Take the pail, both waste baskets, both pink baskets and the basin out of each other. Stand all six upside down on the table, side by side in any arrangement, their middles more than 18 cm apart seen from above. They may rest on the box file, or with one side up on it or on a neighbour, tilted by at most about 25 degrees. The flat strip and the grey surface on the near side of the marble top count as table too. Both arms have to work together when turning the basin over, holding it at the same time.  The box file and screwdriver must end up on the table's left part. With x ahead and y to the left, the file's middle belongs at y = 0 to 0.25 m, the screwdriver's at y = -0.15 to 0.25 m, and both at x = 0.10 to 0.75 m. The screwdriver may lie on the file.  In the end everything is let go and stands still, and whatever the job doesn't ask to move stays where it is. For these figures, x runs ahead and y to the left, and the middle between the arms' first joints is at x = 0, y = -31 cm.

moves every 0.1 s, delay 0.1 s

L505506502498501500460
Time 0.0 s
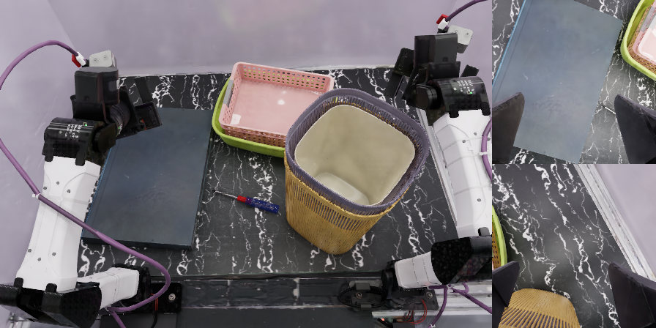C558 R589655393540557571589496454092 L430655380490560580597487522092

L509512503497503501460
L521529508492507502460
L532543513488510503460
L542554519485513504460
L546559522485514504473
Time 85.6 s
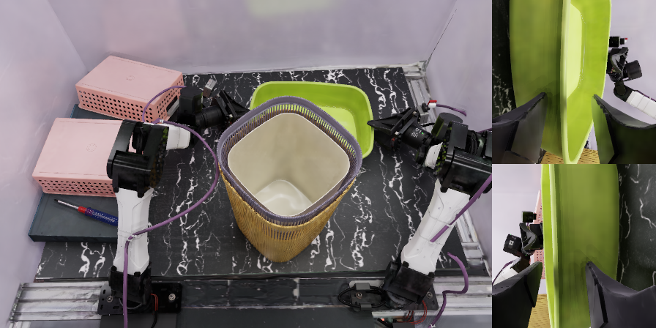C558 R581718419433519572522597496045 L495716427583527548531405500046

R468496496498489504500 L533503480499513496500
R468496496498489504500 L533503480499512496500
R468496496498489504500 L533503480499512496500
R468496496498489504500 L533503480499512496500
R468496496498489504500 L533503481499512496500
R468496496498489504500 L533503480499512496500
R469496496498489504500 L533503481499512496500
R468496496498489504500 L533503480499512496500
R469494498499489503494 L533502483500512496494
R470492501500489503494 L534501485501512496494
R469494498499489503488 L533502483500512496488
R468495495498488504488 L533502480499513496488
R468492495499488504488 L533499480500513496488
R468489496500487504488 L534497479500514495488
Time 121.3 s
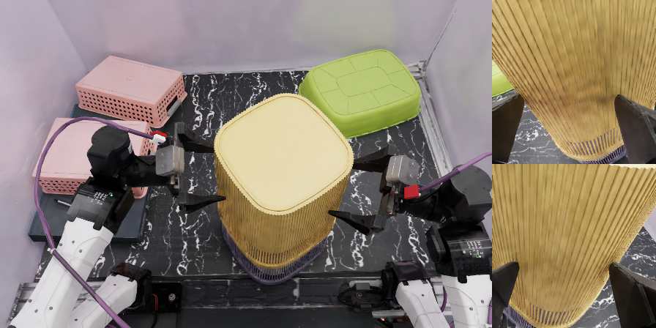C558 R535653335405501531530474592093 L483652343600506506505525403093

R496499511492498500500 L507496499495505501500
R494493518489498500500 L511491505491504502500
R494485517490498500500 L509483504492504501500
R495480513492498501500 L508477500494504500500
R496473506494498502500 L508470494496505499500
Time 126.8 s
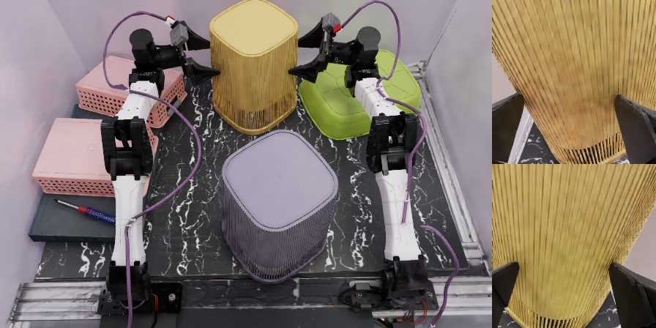C558 R523684456401494516517484597093 L471684457598497520520516403093

R456516494 L536512492499505501500
R472526502495502500500 L520520498496501501500
R488535509491506499500 L505528505493496501500
R500529513493508500500 L493523508493494501500
R511524516494510500500 L482517511494492501500
R513521513494510500500 L480515508494492501500
R515517510493509500500 L478513505493493500500
R525507501494509500500 L472507494493493500500
R534492492497509500500 L462497486494493500500
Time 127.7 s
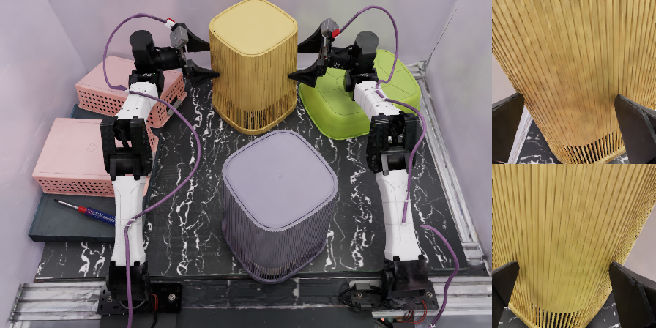C558 R524690456402495517518488598093 L470687456598498519520515403093

R539482478498508500500 L460485476496494501500
R541475471501509499500 L462470470501494502500
R536479462501509497500 L472469462503496504500
R529488455500510496500 L483478456502497506500
R523496451499510494500 L490491453499498507500
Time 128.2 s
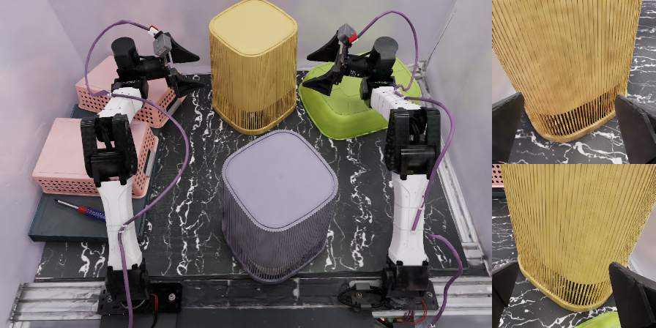C558 R534685443402497521521492597093 L461684445598500520519511402093

R522504449497510494500 L491503451496498508500
R523509452496511493500 L491512450493498508500
R525514453494511493500 L490517448492498508500
R525518453493512493500 L489519444490498508500
R525520450491512492500 L489518440490498509500
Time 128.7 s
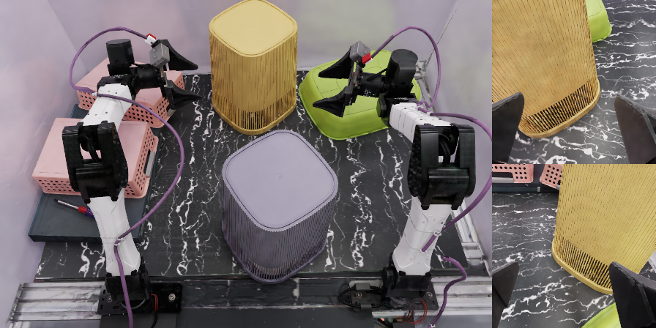C558 R538679420403502524524489597093 L461679428599507516515515402093

R525522443490513491500 L490516434490499510500
R526523438490513490500 L491516429491499512500
R524527430489513490500 L493518423490500513500
R522531426487513489500 L495520419490501514500
R518537423486513489500 L499522417490502515500
